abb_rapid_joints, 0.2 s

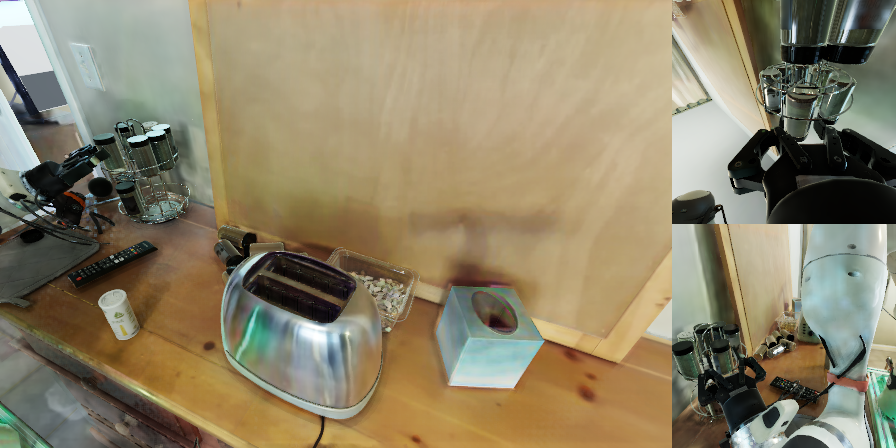R joints 24 39 35 -124 -111 50 149, 503 259 207, 72 -55 43, 61 80 0, 55. Camera 81 -555 536, 74 34 -57, 45 -89 5
MoveAbsJ [23.8,38.6,35.2,-124.4,-111.3,49.6,149.5], vmax, fine, tool0;
g_MoveTo 54.9;

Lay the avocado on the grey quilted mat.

MoveAbsJ [24.3,37.6,36.3,-125.0,-110.2,48.7,148.8], vmax, fine, tool0;
g_MoveTo 55.2;
